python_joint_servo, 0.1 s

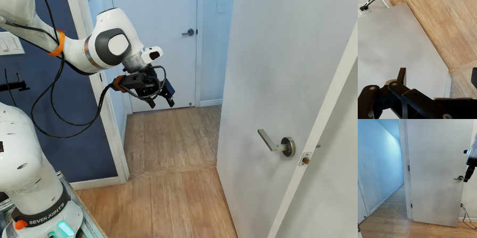R joints -8 -27 12 -156 -19 145 2, 442 -18 1022, 29 -26 -92, -22 92 -33, 88. Camera 24 -531 1411, 58 60 -56, 70 -71 -3
arm.servo_j([-0.146, -0.474, 0.206, -2.716, -0.325, 2.523, 0.032])
arm.gripper.move(0.088)

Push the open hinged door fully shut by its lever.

arm.servo_j([-0.221, -0.407, 0.182, -2.679, -0.442, 2.595, -0.034])
